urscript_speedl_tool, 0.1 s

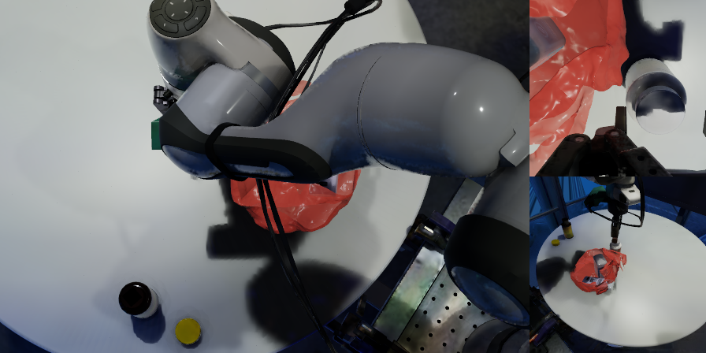R -87 1068 368, 1 100 -1, -100 1 1, 61. Camera 1184, 0 97 25, 100 0 0

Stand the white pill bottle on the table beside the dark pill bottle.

speedl(in_tool([-0.003, -0.005, 0.027, 0.00, 0.00, 0.00]), a=5)
rq_move(80)
